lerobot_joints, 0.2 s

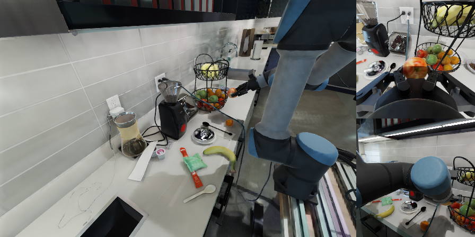R joints -269 -86 127 -129 -34 -94, 344 -418 205, 83 3 -55, 5 -100 3, 64. Camera 228 529 607, 43 -72 -55, -88 -47 -7
{"j1.pos": -269.4, "j2.pos": -85.9, "j3.pos": 126.9, "j4.pos": -129.0, "j5.pos": -33.5, "j6.pos": -94.5, "grip.pos": 75}

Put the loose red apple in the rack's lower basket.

{"j1.pos": -269.0, "j2.pos": -67.6, "j3.pos": 97.7, "j4.pos": -93.3, "j5.pos": -38.0, "j6.pos": -131.0, "grip.pos": 28}
